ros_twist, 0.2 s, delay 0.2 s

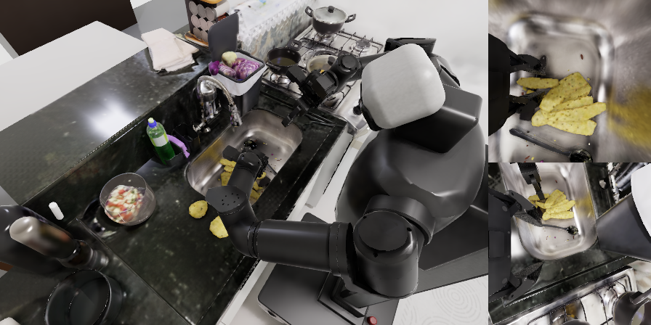R 385 -282 62, 33 -9 -94, -27 -96 0, 92. L 432 -4 -143, 17 0 -99, 4 -100 1, 42. Camera 125 451 822, 33 -48 -81, -83 -56 -1

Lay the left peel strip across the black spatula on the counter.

right_twist: {linear: {x: 0.000, y: 0.000, z: 0.000}, angular: {x: 0.00, y: 0.00, z: 0.00}}
right_gripper: {position: 0.092}
left_twist: {linear: {x: -0.002, y: -0.001, z: -0.012}, angular: {x: 0.00, y: 0.00, z: -0.02}}
left_gripper: {position: 0.000}
